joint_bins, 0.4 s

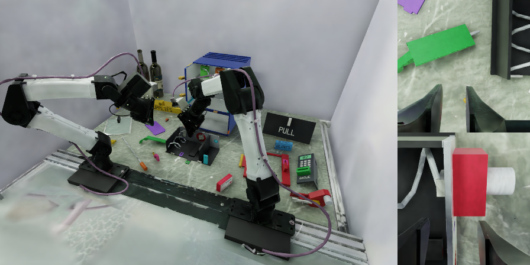R joints 45 122 93 -38 -19 -37, 310 55 56, 4 49 -87, 100 -8 0, 36. L joints -48 47 39 -44 -30 -35, 191 191 152, 73 -7 -68, -6 -100 4, 17. Camera -447 -266 627, 77 29 -58, 35 -94 0

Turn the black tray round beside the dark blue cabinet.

129 128 128 128 128 128 0 128 128 128 128 128 128 51
